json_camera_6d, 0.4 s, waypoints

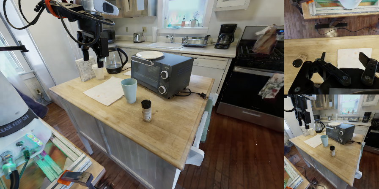R -191 -118 447, -16 85 51, -79 -41 45, 88. Camera 403, -4 -84 -54
{"arm": {"position": [-0.191, -0.118, 0.447], "rotation": [-0.588, 0.332, -0.738, -0.794, -0.412, 0.447], "gripper": 0.088}}

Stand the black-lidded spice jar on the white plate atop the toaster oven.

{"arm": {"position": [-0.009, -0.046, 0.453], "rotation": [-0.542, 0.419, -0.729, -0.840, -0.304, 0.449], "gripper": 0.088}}
